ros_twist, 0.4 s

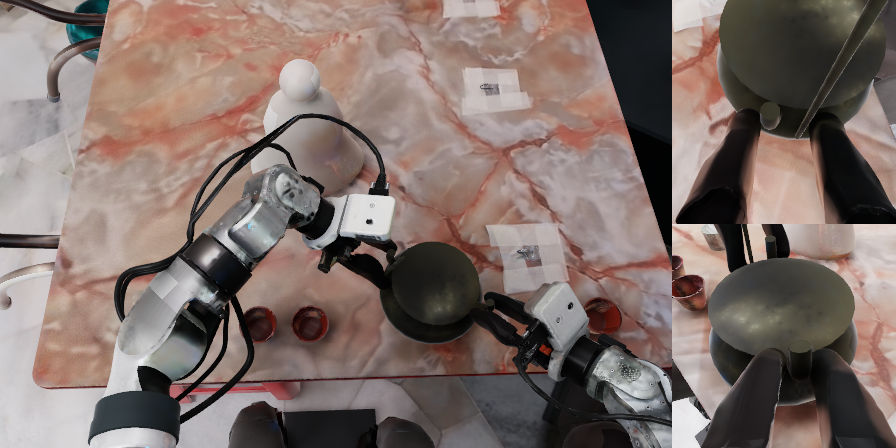R 238 -195 449, 65 63 -43, 69 -72 -1, 11. L 303 -81 432, -21 -67 -71, -96 28 2, 28. Camera 76 -11 1059, 41 -1 -91, -3 -100 0

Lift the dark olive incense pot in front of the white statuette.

right_twist: {linear: {x: 0.020, y: 0.022, z: 0.003}, angular: {x: 0.00, y: 0.00, z: 0.11}}
right_gripper: {position: 0.000}
left_twist: {linear: {x: 0.007, y: 0.029, z: 0.004}, angular: {x: 0.02, y: -0.01, z: 0.11}}
left_gripper: {position: 0.012}
